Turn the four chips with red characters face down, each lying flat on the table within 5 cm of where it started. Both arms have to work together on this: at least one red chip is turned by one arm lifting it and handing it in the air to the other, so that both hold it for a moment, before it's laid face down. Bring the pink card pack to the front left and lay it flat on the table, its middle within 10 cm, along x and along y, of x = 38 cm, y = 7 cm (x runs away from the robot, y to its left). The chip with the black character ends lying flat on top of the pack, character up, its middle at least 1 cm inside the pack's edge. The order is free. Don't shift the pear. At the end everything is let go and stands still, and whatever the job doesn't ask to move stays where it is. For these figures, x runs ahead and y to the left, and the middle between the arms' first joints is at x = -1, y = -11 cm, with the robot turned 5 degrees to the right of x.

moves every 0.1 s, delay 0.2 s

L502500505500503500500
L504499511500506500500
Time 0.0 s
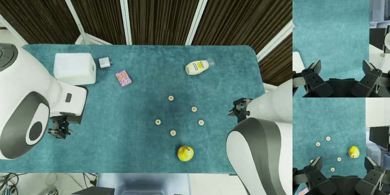C568 R567637278500600503489503401085e557555157 L441638286498600500490500400085e432555169

L509503523500506500500
L511506531499506500500
L512510534499507500500
L512511533499507500500
L511512531500506500500
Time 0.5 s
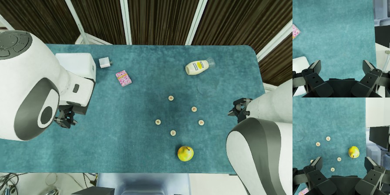C568 R567637278500600503489503401085e557555157 L444640296498600500480500402085e432551179

L511514530500506500500
L511515530500506500500
L511516529500506500500
L511517529500507500500
L511518529499507500500
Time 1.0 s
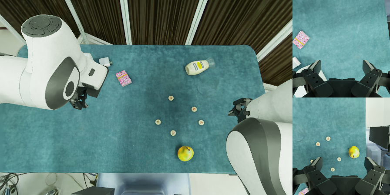C568 R567637278500600503489503401085e557555157 L451648313498600501468500405085e435547201

L511519529499506500500
L511519529500506500500
L511520528500507500500
L510520527500507500500
L510521527500506500500
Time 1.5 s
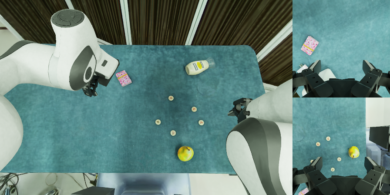C568 R567637278500600503489503401085e557555157 L456657326498600500458500409085e437548218

L510521527500506500500
L510522526499507500500
L510523526499507500500
L509524525500506500500
L510524524500506499500
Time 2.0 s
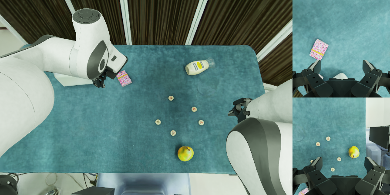C568 R567637278500600503489503401085e557555157 L461669340498600500447499415085e440553234

L509525523500506499500
L509526524500506500500
L508526522500507500500
L508524519499507500500
L506521516500506500500
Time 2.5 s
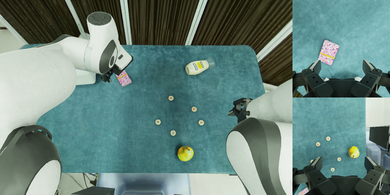C568 R567637278500600503489503401085e557555157 L465682352499600500437500422085e443562249

L505520514500506500500
L504519511500507500500
L504517510499507499500
L503515509500506499500
L503514507500506500500
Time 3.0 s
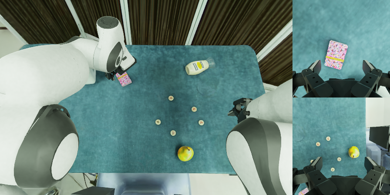C568 R567637278500600503489503401085e557555157 L468693359499600500428499430085e445569259

L503513505500507500500
L503512505500507500500
L501506503500503499500
L500506502500503500500
L501506502500505500500
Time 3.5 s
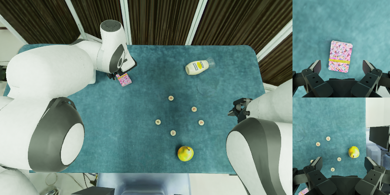C568 R567637278500600503489503401085e557555157 L469699362500600500421500439085e445574264

L502506502500504500500
L502506503500504499500
L501506502499506500500
L501508502499507500500
L501509502500506500500
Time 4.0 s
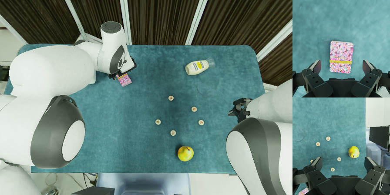C568 R567637278500600503489503401085e557555157 L469701362500600500416500445085e445576265

L501504502500503499500
hold
hold
hold
hold
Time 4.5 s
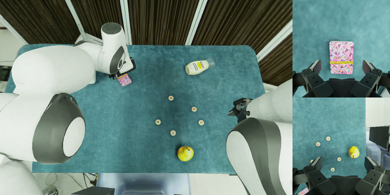C568 R567637278500600503489503401085e557555157 L469703363500600500413500451085e444577267

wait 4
L500505500
L500510500
L500514501
L499514501
L499512501
L499510501
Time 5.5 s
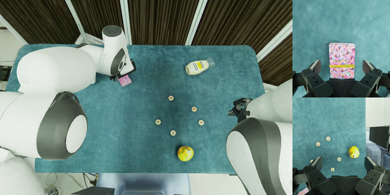C568 R567637278500600503489503401085e557555157 L470708363501600499413500451085e444579268

L499507501
L499505501
L499502501501501501460
L500501501501501501460
L500500500500500501460
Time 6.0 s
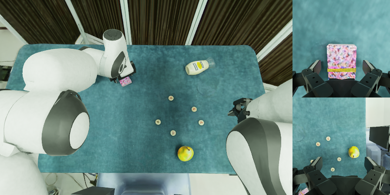C568 R567637278500600503489503401085e557555157 L470712363501600499413500451084e444582270

L499500500500500500460
L499498500500500500460
L500496501501500500460
L500491499500500500460
L499487497500500500460
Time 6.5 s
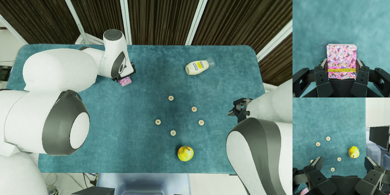C568 R567637278500600503489503401085e557555157 L469712363500600499413500452053e444581270

L496482485500500500460
L494480476
L492483468
L492487469
L492493468
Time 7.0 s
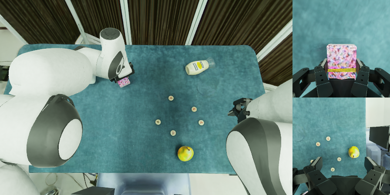C568 R567637278500600503489503401085e557555157 L468704357500600500413500452053e443574264

L492494467
L492494466
L492495467
L492496467
L492498467
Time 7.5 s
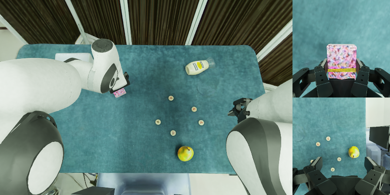C568 R567637278500600503489503401085e557555157 L463701341500600500413500452053e441564253

L492498467
L492499467
L491500467
L491500467
L492501468
